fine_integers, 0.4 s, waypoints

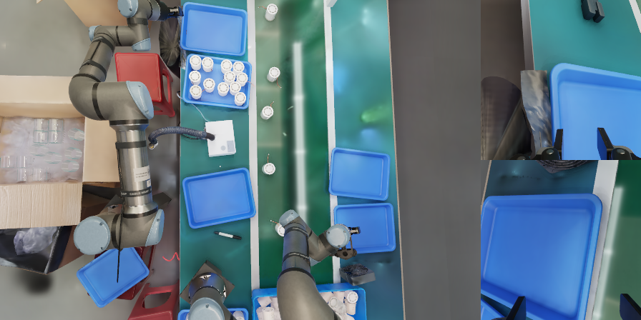R 554 -585 147, 22 -50 -84, -68 54 -50, 88. L 884 662 99, 66 -12 -74, 44 -74 52, 35. Camera 377 51 1242, 12 -5 -99, 62 -78 12
55420,-58481,14715,12230,-27529,8901,8758,88422,66172,9897,24777,8885,8813,3468

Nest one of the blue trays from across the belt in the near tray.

52130,-61460,9452,9238,-28619,9161,8760,88417,66168,9877,24774,8882,8825,3480
